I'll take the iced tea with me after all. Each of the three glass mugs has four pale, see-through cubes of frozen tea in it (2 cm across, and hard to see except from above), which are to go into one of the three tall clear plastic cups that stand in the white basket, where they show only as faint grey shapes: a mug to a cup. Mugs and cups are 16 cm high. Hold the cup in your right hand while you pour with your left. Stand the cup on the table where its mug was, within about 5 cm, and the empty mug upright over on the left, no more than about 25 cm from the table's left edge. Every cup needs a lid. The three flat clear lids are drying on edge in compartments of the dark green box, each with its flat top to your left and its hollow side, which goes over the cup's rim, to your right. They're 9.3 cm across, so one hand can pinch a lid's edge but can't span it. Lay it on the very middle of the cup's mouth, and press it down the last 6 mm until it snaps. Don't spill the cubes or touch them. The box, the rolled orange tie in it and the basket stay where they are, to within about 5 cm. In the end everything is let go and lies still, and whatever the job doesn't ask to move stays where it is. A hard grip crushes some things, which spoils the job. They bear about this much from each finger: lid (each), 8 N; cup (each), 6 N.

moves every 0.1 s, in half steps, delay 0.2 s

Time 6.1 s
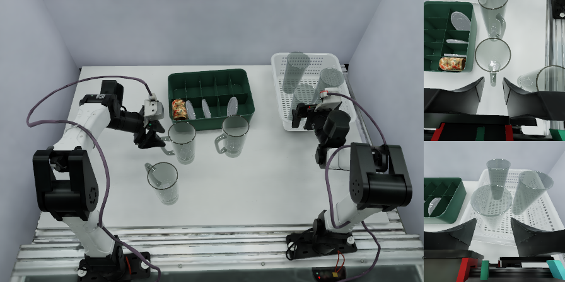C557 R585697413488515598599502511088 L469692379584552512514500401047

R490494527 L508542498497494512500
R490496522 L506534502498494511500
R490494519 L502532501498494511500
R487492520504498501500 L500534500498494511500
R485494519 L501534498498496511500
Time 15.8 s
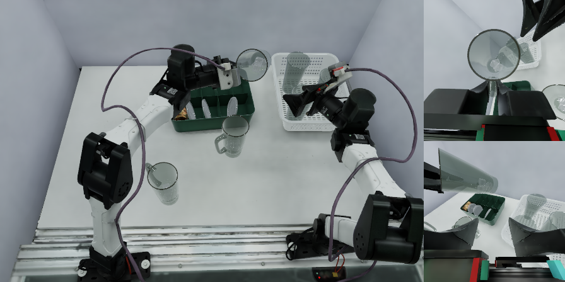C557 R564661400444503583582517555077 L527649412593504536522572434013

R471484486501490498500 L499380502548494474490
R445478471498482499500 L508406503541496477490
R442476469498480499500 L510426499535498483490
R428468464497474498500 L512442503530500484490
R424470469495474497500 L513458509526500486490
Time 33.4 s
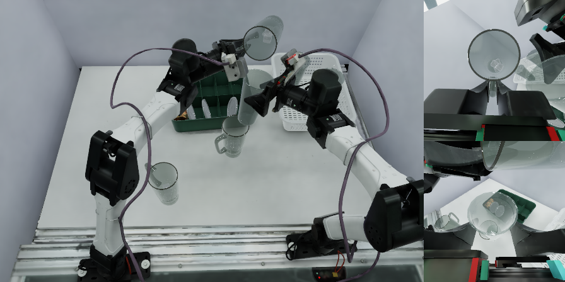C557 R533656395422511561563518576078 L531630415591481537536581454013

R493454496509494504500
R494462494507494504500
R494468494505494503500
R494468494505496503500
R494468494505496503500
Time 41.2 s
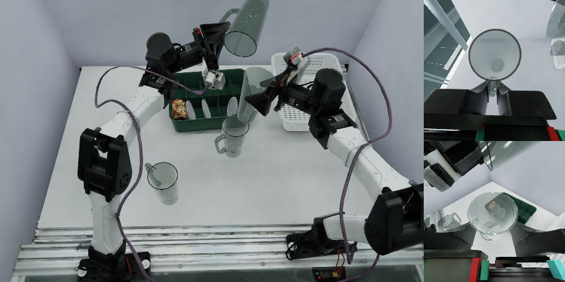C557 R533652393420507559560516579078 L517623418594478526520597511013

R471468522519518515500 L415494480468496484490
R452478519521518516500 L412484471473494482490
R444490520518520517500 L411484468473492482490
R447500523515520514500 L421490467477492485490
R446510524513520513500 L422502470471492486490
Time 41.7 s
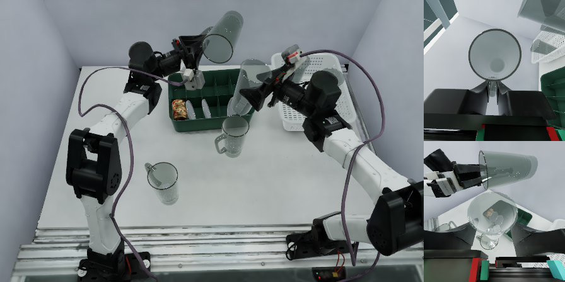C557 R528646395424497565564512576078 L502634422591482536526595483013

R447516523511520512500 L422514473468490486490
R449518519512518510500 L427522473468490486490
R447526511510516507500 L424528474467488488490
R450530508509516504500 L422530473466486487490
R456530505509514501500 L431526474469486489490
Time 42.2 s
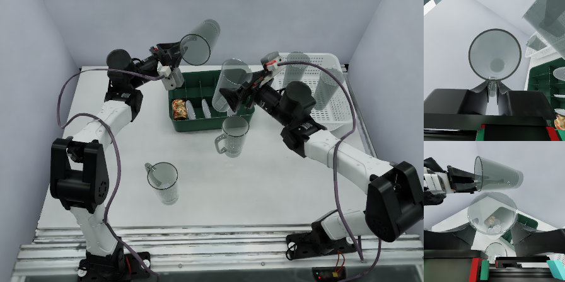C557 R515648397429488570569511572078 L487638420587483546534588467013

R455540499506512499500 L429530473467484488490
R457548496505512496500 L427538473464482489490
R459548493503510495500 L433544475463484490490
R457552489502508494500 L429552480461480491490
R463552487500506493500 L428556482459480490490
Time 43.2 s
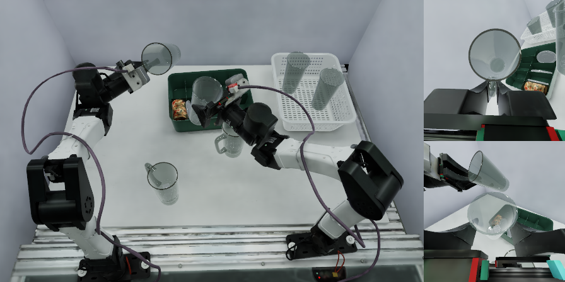C557 R497661392433490573573508568078 L459651417574496568552567447013

R461564479496502488500 L431570474456476490490
R461562479496502488500 L434572473454476489490
R460560481496500488500 L437572473454476489490
R458556480495500489500 L439572472456476488490
R457550481495500489500 L442570472456476488490
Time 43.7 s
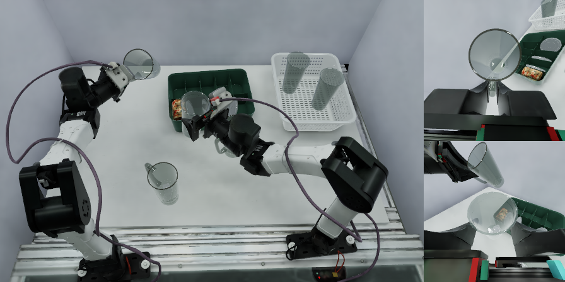C557 R489672388432498574573505568078 L444661417560509579565552444013

R453544484497500491500 L441566473457476486490
R449538486497500491500 L442562476458476487490
R448536488498500492500 L441558480459474485490
R449538486497500491500 L441556488458474484490
R456538488497500493500 L441560492456472483490
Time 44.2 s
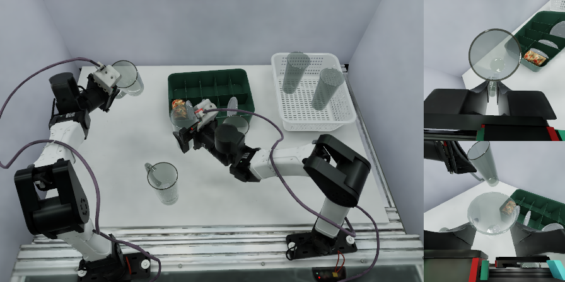C557 R481682384431506572573504569078 L430674415545527585578535447013

R457538489 L439572494453472481490
R466538494499500497500 L440584489448470480490
R472536496 L442590486447470479490
R479526498 L447584486449472479490
R484516499503500507500 L451574487452474478490
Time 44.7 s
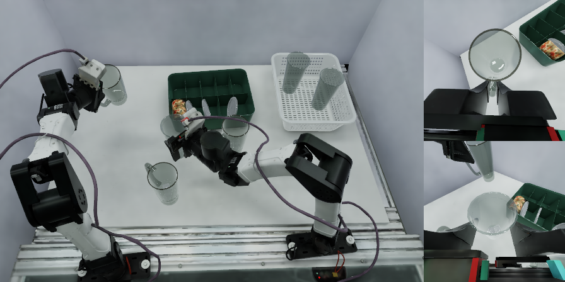C557 R474691381431512572572502569078 L416681416529544585589521459013

R487510498503498507500 L459562490461478479490
R489510498504498505500 L467554492468480479490
R491514496 L485556490476488482490
R492518495 L500558488480494482490
R493520493500498500500 L510558488485498483490
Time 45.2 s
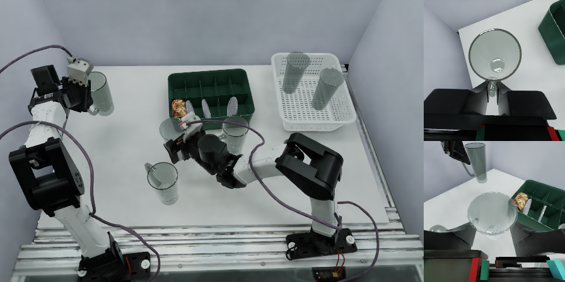C557 R473695382431512572572502569078 L404689417517558579595510472013

R496520492 L515552488487500484490
R496518492 L515548488488502485490
R497520493 L515548488490502486490
R497522493 L515548488490502486490
R497524493 L512550489492502487490
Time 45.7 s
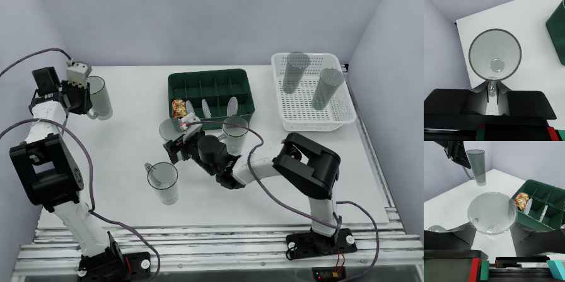C557 R472696382431511572572502569078 L401695417515562577597507476013

R497524491 L513550487493502486490
R497522491 L513546487493502486490
R498520489 L517546485491502485490
R498518492 L521544483490504486490
R498518492 L521544483490504486490
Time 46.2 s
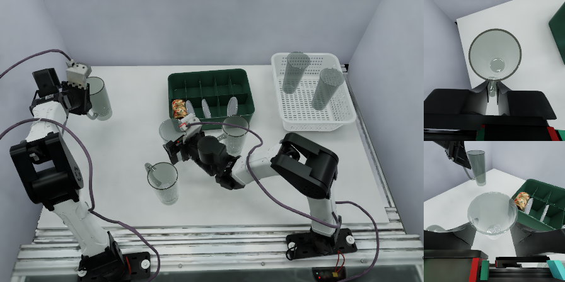C557 R472696382431511572572502569078 L400696418514562577597507477013

R499518490 L522544481490504486490
R500514493 L522544481490504486490
R499506494 L521540483490504486490
L520528487492504487490
L516512494497504491490
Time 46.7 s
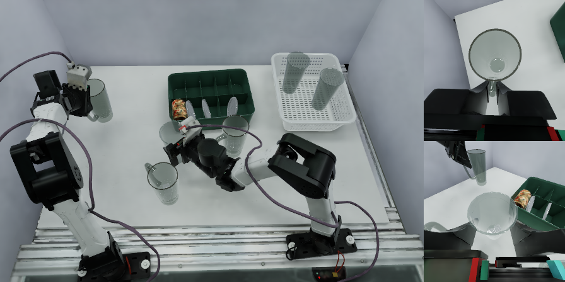C557 R472699381431512571572502569078 L400698418514563577597506477013

L513506494497504493490
L511506495496504495490
L506506494
L503506495
L503506495
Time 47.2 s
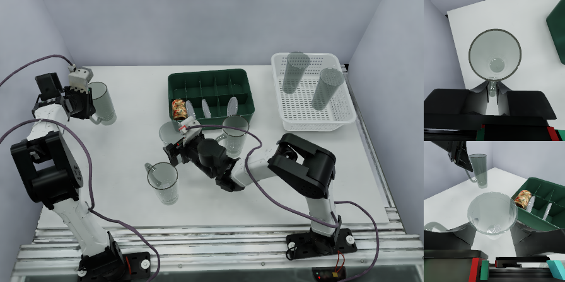C557 R472699381431511571572502570078 L402701417518563575597501476013

L502506494
L502506494
R502502501499500497510 L502506494498500499534
R502502501499500497510 L502506494498500499534
R502502501499500497508 L501506496497500501530
L499506494
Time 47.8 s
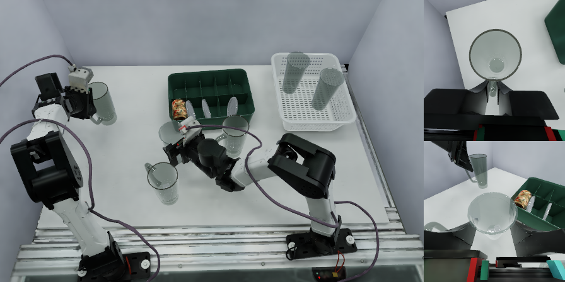C557 R472699381431511571572502570080 L402701417519563575597501475015

L494508494495496504500
L493508493495496504500
L492508495495496504500
R508500491 L489490483496496502500
R517496482 L488474475496496502500
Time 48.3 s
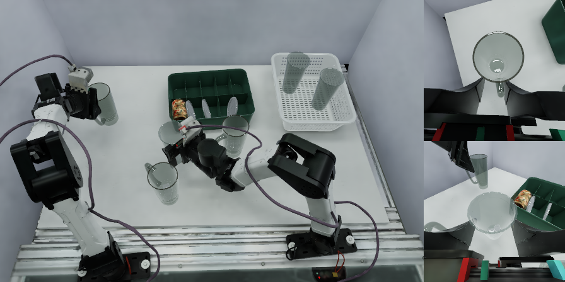C557 R472699381431511571572502570087 L403701417521562575596499474046

R538494468499504497500 L494452455496500502500
R555482457498506499500 L503430437497506501500
R564464454500510500500 L508414426499510502500
R549458470502510504500 L513428437500512500500
R552452479501516503500 L529454438499516497500
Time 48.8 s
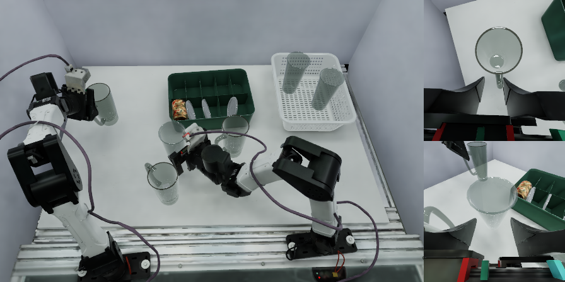C557 R478702376431517571572500570087 L402696412520564574597500475046

R561452483498520499500 L542480436498522496500
R576448478496524495500 L551490430496526495500
R566450483497520498500 L546498437496522495500
R567450493496522499500 L549498432497524493500
R572464500494522498500 L557504428497528493500
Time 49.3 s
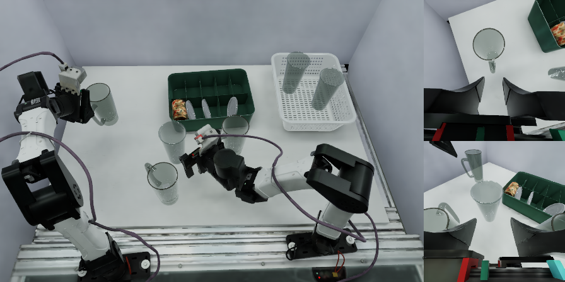C557 R488692370437515576577498564087 L405686402525562574594502467046

R581464501492524497500 L565508416496532492500
R564472501496518499500 L554506433497526493500
R567476508496520499500 L558506430497528493540
R574490518495522497500 L564512425497530493540
R586494523493524496500 L569518416496534492531
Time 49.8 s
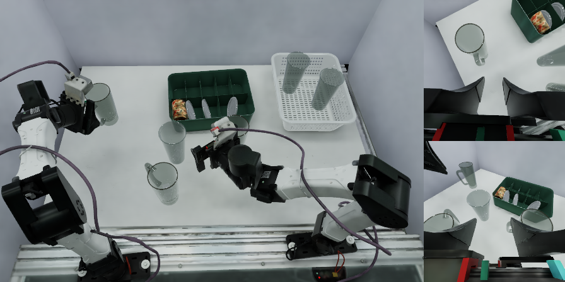C557 R498680369444514582582500557087 L413684392534562571589502455051

R595488534496526499500 L575516411497538491500
R596490537496524502500 L578512410497540491500
R591498536494524501500 L580514411497540491500
R588506537496522499500 L582516408495544489500
R586508537496520499500 L583514406496544488500
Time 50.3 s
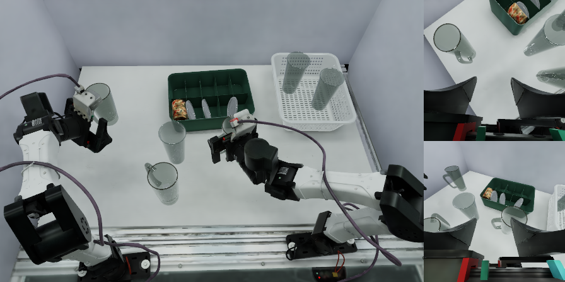C557 R512676373454515588589500546087 L422685380545561565581503441087

R581512537496516499500 L583514406496546488500
R581512537496516499500 L585516407494544487500
R578510537496514502500 L583512411494544487500
R573512534496512502500 L577510419494542487500
R574512537497512501500 L569510424493538486500
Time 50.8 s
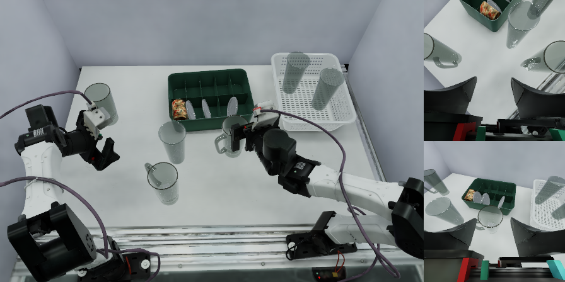C557 R529676382468515593595501532087 L432685367558560555566504425087

R574514537499510502500 L564510427493536486500
R569514533499510502500 L562510431493532486500
R572512536500510500500 L559506436493528486500
R570502536503510502500 L554504440493526486500
R568498538505508503500 L551504445493524486500
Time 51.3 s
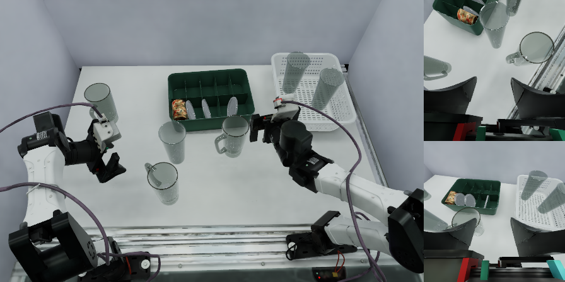C557 R545679389479518596598501521087 L439685358567560544551505414087

R570500539506508502500 L546506449491522485500
R569502541506508502500 L545506450489520483500
R566504538506508502500 L542504454488518485500
R567506539506508502500 L541504455488516485500
R570504539506508502500 L541504455490516486500
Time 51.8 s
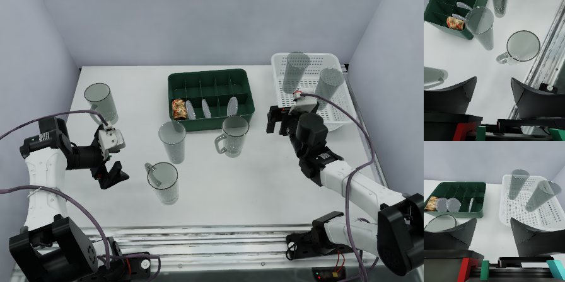C557 R560681397489518598599501511087 L443685353572559537542507409087

R570502539509508501500 L539502459490514486500
R572502540509508501500 L539502459488514485500
R571498542510508499500 L540502461488516485500
R570498539510508499500 L539502463488516485500
R572494540510508499500 L534500470488512485500
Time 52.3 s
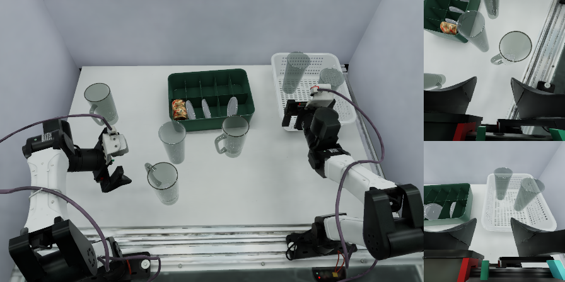C557 R576685404498518598600502501087 L446685350574559533535507407087

R574488544513508499500 L530498477487510487500
R573482546514508500500 L525496483487508487500
R574476551517508499500 L524496482487506487500
R571466552520506499500 L522496485487506487500
R556460546521504497500 L520496484490504486500
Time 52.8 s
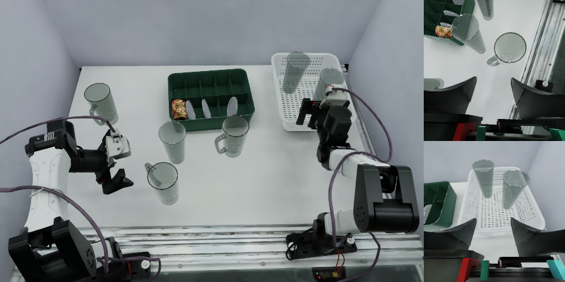C557 R590692408507522597600501493087 L448685348575559529531507405087

R544460539518502498500 L520496484490504486500
R537462534517502497500 L520496484490504486500
R537464534517502497500 L520496484490504486500
R540470534514504497500 L519496486489504488500
R527468528514502497500 L514496490491502492500
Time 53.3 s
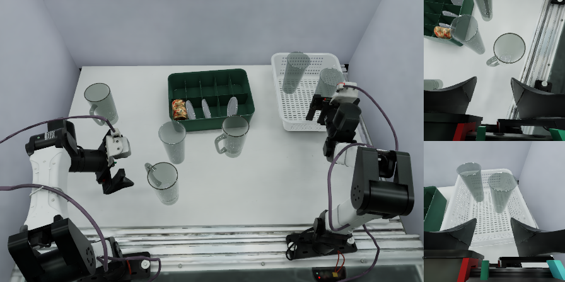C557 R601693414512519597599502488087 L448685348576558527530505405087

R525466528514502497500 L509496494496502495500
R523462527515502495500 L502496497
R526464529514502497500
R526466526514502497500
R519464529514500497500
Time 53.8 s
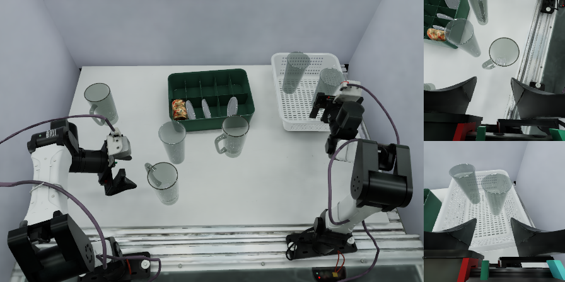C557 R604694416514519597599502486087 L451685346580556523529499404087

R515464532514500497500 L498500503
R513462535514500497500
R511462531514500497500
R511464524514500497500
R510466518514500497500
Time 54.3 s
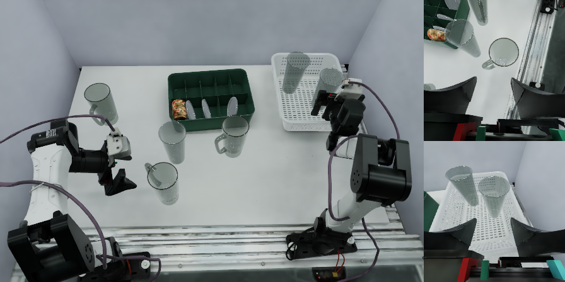C557 R606694419514518597599502485087 L451684346580556523529499404087

R508466517511500498500
R509468515511500498500
R509468515511500498500
R508472513508500498500
R506482509506500499500
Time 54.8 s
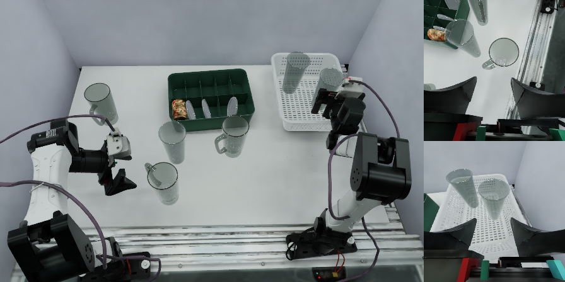C557 R606693421514516598599502485087 L451684346580556524529500404087

R505492503
hold
hold
hold
hold
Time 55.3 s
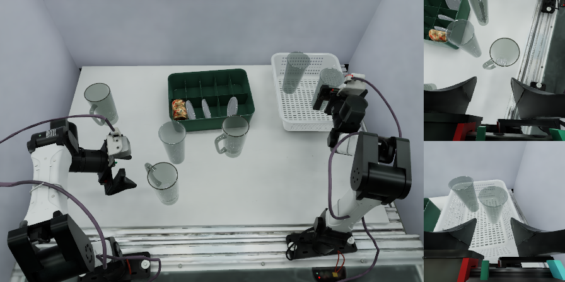C557 R607690422514512598599501485087 L451684346580556524529500404087

R502506511 L503508499498506503500
R502510523 L506514502499514504500
R507514540 L512528503501528510500
R506516552503500499500 L516540505500540514500
R505514554 L517548504501550520500
R505514551 L513550502503554521500
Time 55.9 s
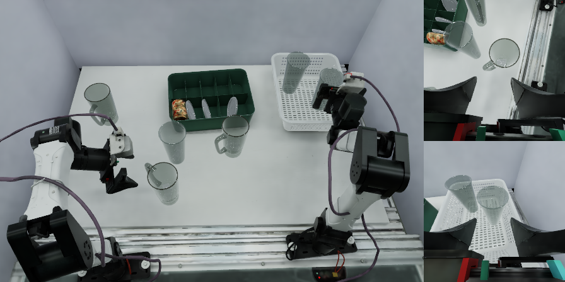C557 R608692426514513598599502485087 L452686347580556519522501403087

R503510547 L514552500503554521500
R501506546 L516550498501552517500
R498502532 L513538494500540514500
R495502526 L510532492500534512500
R492502519 L508528488499528509500
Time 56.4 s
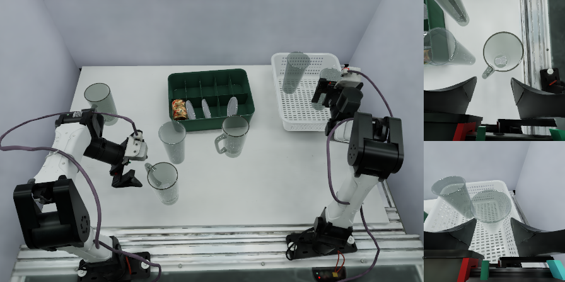C557 R610696436514512598599502485087 L457694350577564496492503400087

R492498516 L505522489497522508500
R493500514 L507522490496518507500
R492502512 L507520490495516504500
R492500512 L507516493495514504500
R491502511 L507518490495512504500
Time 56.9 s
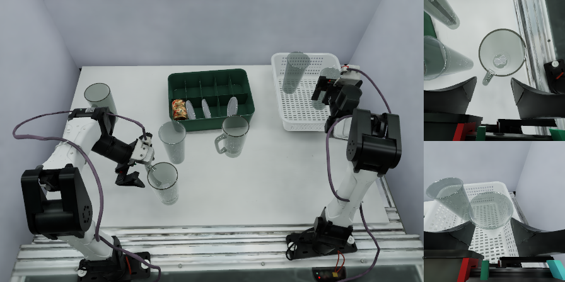C557 R611697439514512598599502485087 L459698351574567487480504402087

R491502511 L507518486495512504500
R491502511 L507516483495512504500
R491502511 L508518481493512503500
R490502508 L504518483493510503500
R491500506 L501516484493508503500
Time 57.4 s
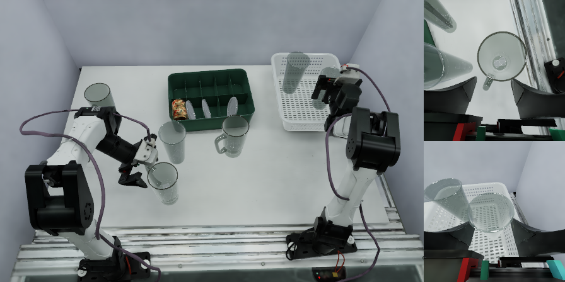C557 R612697440514511598599502485087 L461699350572567483474503403087

R491498503 L497514486493506503500
R491498503 L497514486493504503500
R491500503 L497514486493504503500
R491498503 L495512485493504503500
R492500502 L497512486495504504500
R494500501 L497510486496504502500
L500506486
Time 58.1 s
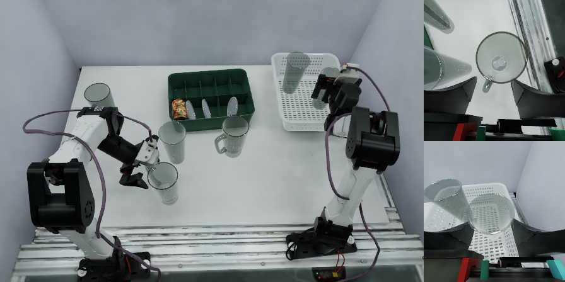C557 R611697441514511598599502486087 L461700350572567481472502404087

L499504487
L500502493
L501500496
hold
hold
